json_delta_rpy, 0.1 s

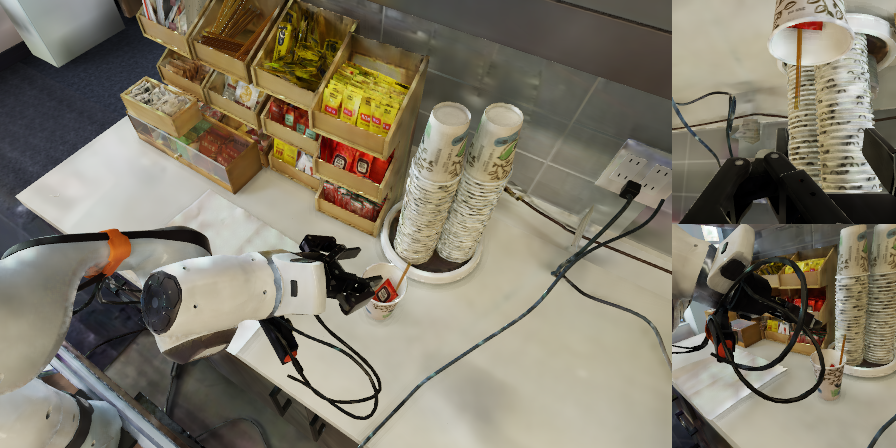R 480 -318 220, 76 -33 -56, 40 91 0, 60. Camera 170 -472 836, 47 32 -82, 57 -83 0

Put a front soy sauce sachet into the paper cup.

{}
